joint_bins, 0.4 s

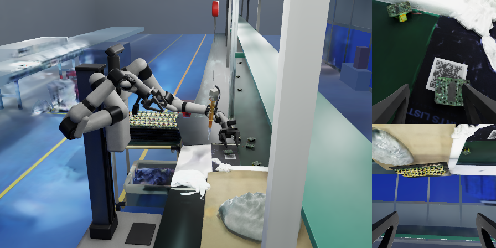R joints 51 73 127 -141 8 -67 -72, 280 -252 353, 78 -1 -62, 1 100 -1, 89. L joints -27 15 -18 -72 -5 16 -62, 605 54 52, 26 -75 -60, -95 -33 0, 59. Camera 540 -1687 804, -10 93 -34, 99 11 0

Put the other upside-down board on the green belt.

128 128 128 128 128 128 128 252 127 133 125 126 124 124 111 173
